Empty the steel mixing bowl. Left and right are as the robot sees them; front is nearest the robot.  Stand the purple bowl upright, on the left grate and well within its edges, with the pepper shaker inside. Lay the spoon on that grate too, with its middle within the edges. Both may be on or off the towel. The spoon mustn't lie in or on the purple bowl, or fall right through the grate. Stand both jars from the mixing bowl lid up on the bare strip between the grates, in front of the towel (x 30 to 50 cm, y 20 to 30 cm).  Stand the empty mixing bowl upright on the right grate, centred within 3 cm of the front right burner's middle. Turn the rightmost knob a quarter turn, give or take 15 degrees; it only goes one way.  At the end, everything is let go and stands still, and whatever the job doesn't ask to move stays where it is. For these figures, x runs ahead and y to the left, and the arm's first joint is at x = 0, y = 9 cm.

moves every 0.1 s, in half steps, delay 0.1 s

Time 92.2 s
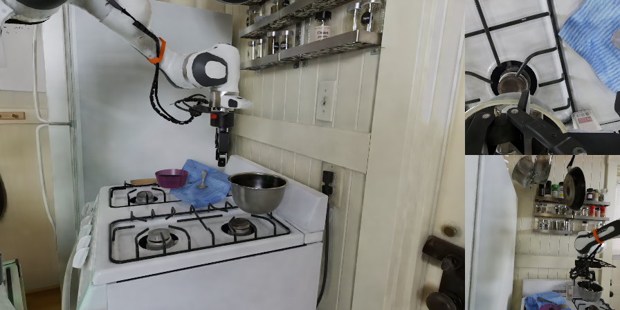C511 R495549461497600500487500599087e406452388

R567506445497498516500
R568514448498498520500
R559516459500498521500
R552532474501496525500
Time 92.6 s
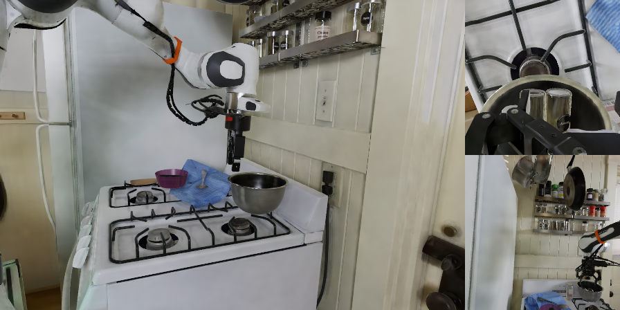C511 R504551451491600499488499599087e412455389

R541540488501496530500
R529534501501496525500
R526534504501496525500
R524528505501496523500
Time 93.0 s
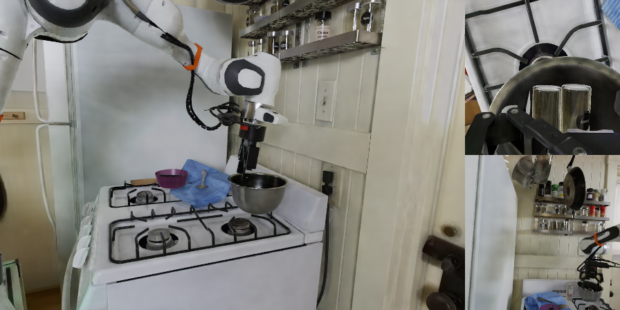C511 R508557449482598500487498599087e419460392

R520524504501496523500
R520518504502496521500
R518514503502496520500
R515512505503496518500
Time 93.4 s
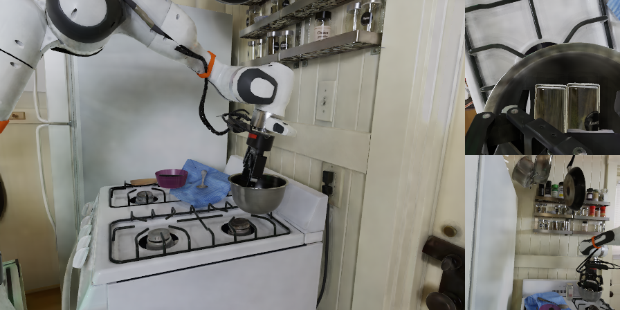C511 R511562448474597499487497599087e426466395

R511510505504496516500
R509508505502498515500
R509508505502498515500
R506504506502498513500
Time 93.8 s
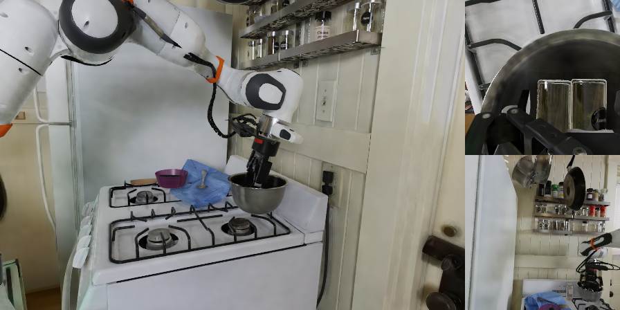C511 R513564448470595499487497599087e429470396

R504502508503498511500
R500498508503498509500
R498494508503496509500
R496490507503496509500
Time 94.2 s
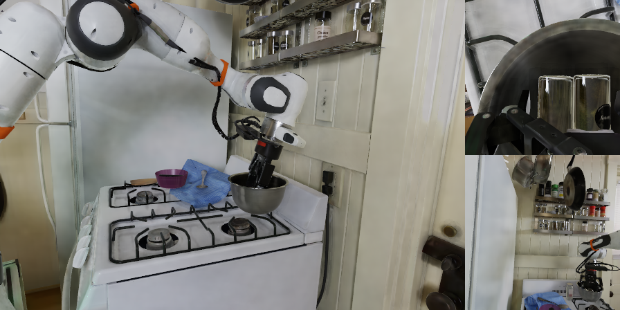C511 R514565448469595499487497599087e431471396

R494490506504498508500
R498492506503498505500
R499498504
hold
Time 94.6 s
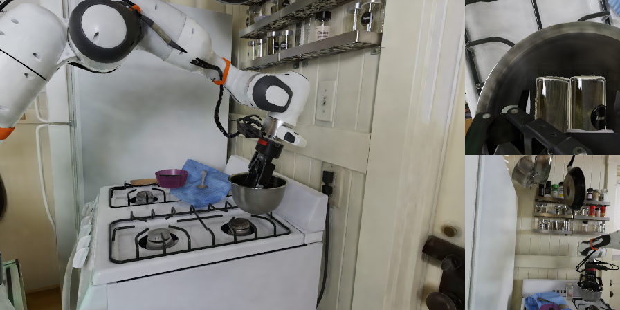C511 R513564449466594500486495599087e432473396

hold
hold
hold
hold
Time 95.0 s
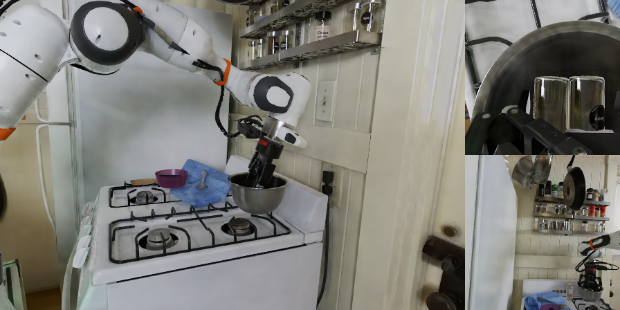C511 R513565449465594500486495599087e433474397

hold
R498516499
R498532499
R498544499
R499550502
R501548504
R501544504
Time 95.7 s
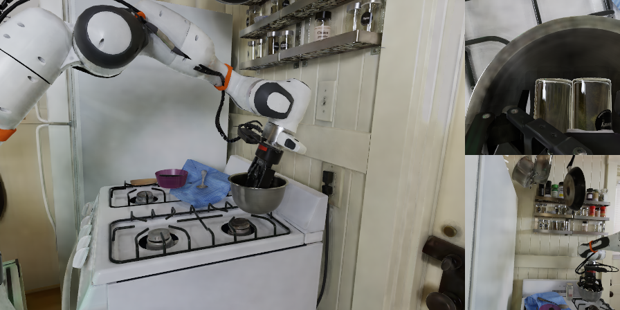C511 R513570449464593499486496599087e434475397

R501540504
R501538503
R502528501
R502520501
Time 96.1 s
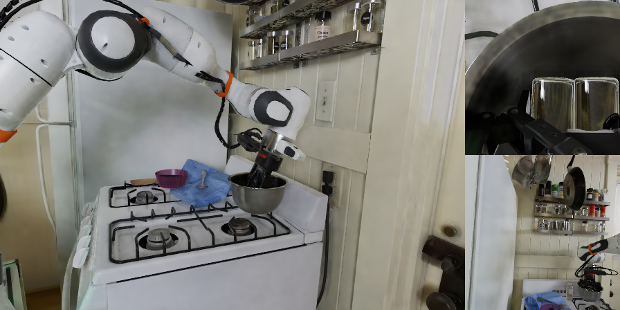C511 R513574449464593499486496599087e435476398

R502512501
R502510501
R502508501501502496460
R498508499501502498460
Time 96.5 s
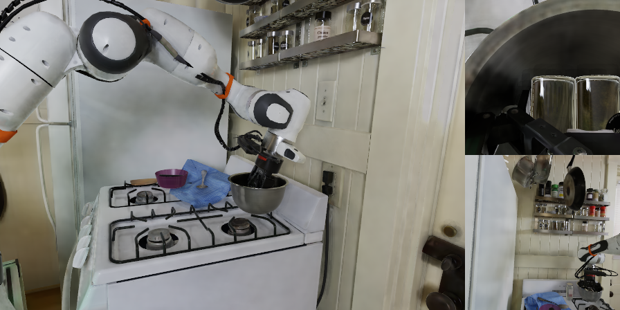C511 R513575449465594499486495599085e435476398

R496504499501500498460
R496504499501500498460
R496504499501500498460
R496504499
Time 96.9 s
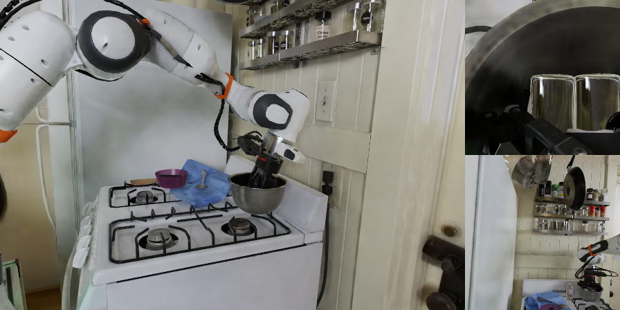C511 R514575449465594500486495599085e435476398

R496504499
R494504498
R494504498
R494484498
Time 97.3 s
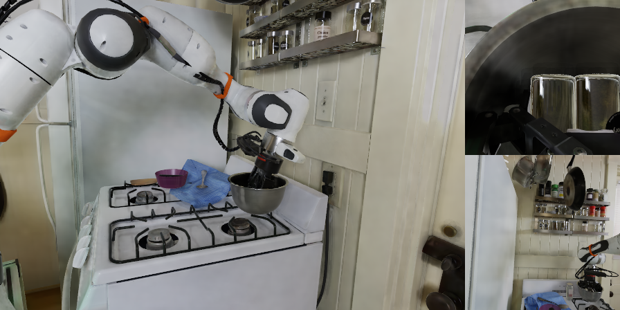C511 R514575449466594501486494599085e434475398

R495464496
R497442495
R497422495
R498402493499500491490
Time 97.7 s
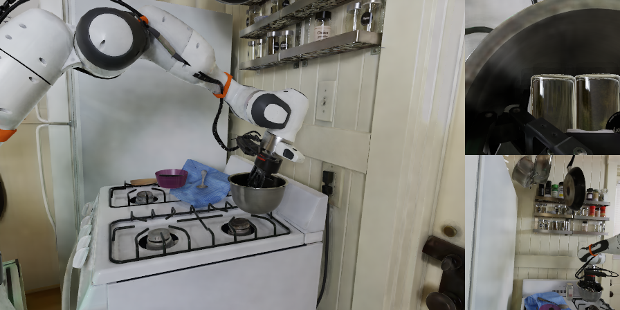C511 R513573450466594501486494599085e432473397

R499390491498502479490
R495382488496502465490
R492382485496504453490
R479376487496506446490
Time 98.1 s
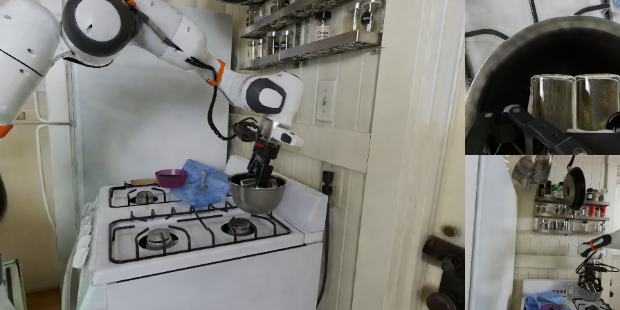C511 R514562450478598502484495599085e425466394

R466372487498506445490
R450374487500508446490
R441380486503508444490
R423408485503508449490
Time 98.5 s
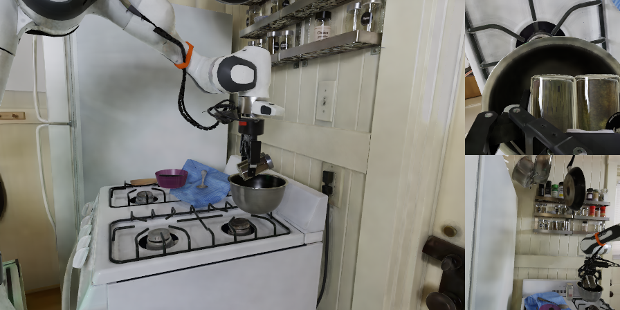C511 R508547452508600502483500599085e407453385

R411432483504508453490
R409452484505510458490
R408462486506510460490
R409464489506510460490
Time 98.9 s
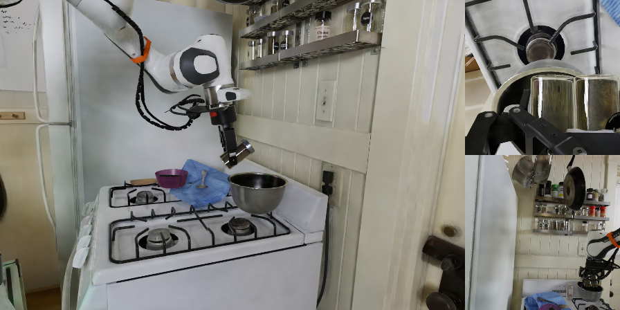C511 R496545451525597502485502599085e393446376

R411460491506508460490
R413458492509508459490
R414456494509508457490
R418454494509510457490
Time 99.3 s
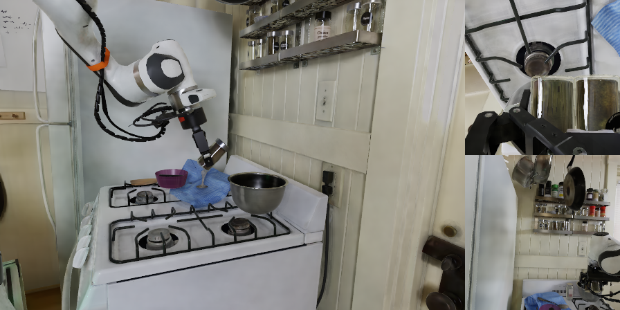C511 R478546452543590504485503599085e380444365

R423458493509510457490
R429462493509512457490
R435466493509512457490
R464460493509510465490
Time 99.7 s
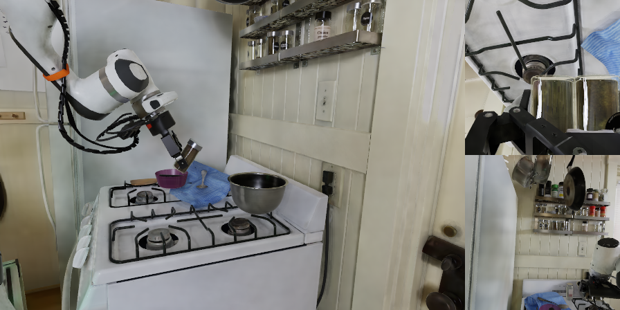C511 R464549451555583504487504599084e371445359

R470464497511510466490
R471468499512510462490
R461476505511510457490
R474470509511508466490
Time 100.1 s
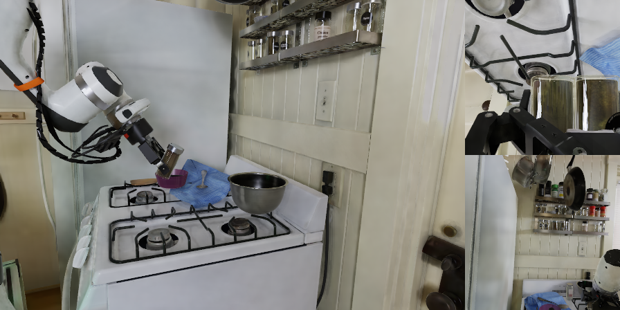C511 R451554450566575505489504599084e362446357

R474472511511508466490
R475470513512508462490
R466476515511510457490
R480468517509510463490
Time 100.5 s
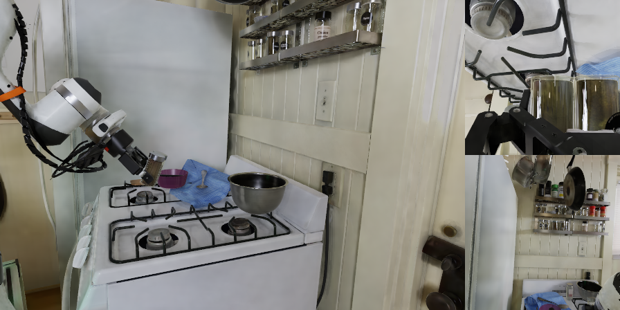C511 R443559449573569505489504599084e358447357

R476468522512508462490
R473468527512508460490
R459476531514508456490
R468472536513506464490
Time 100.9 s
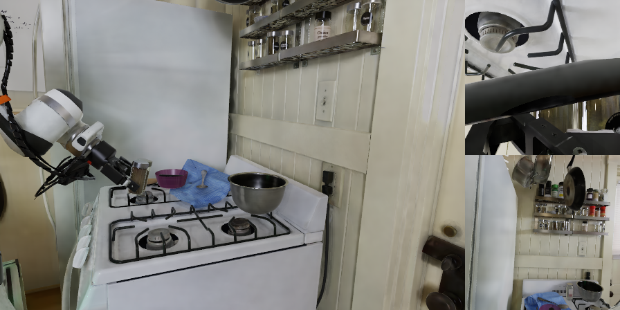C511 R434564446582556504492505600084e354448360

R469486545514504469490
R476492549513504473490e548486567
R476500551512504474490
R477502556513504479490
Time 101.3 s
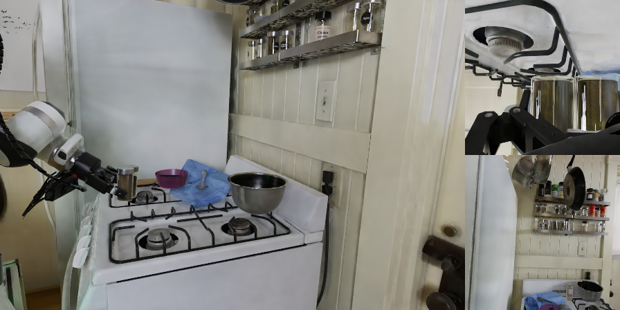C511 R428569444588547504493506600084e356447365

R481496563514504483490
R489492568514504488490
R498488568515504492490
R504486568514504494490
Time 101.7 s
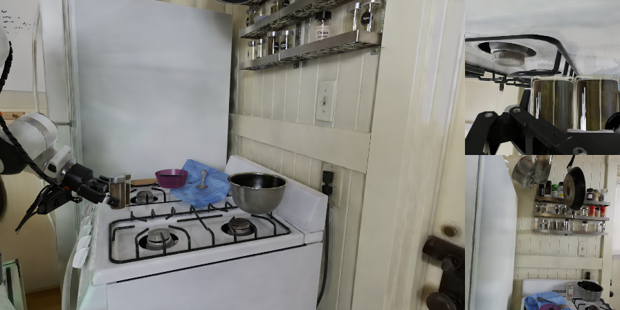C511 R426573444590544504493506600084e362446372

R507482565514504494490
R507480565515504492490
R507480565515502492490
R507480565515502492490
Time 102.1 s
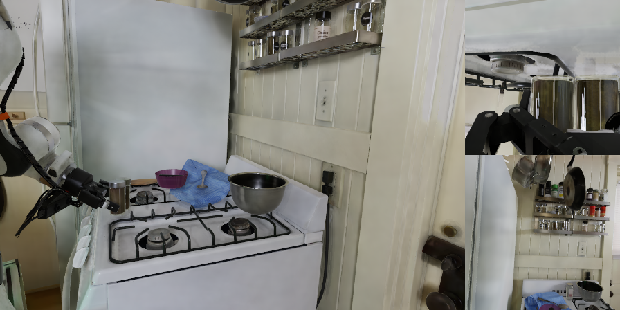C511 R425577444590544503493506600084e368446378

R507474565515502492490
R507468565515504492490
R509462566515504492490
R509460566517502493490
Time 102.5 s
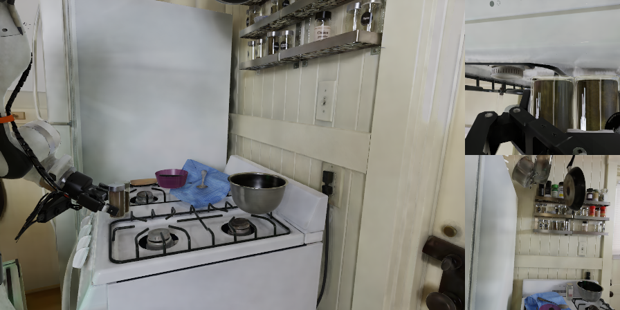C511 R425579444590544503494507600084e372446381

R512458564518502491490
R512456564518502491490
R509462557514502494490
R505474544509502497490
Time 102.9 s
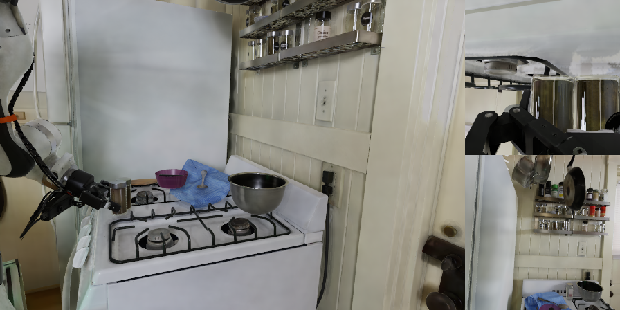C511 R426575450591542505494502600084e373446382

R502484526505502497490
R501492511
hold
hold
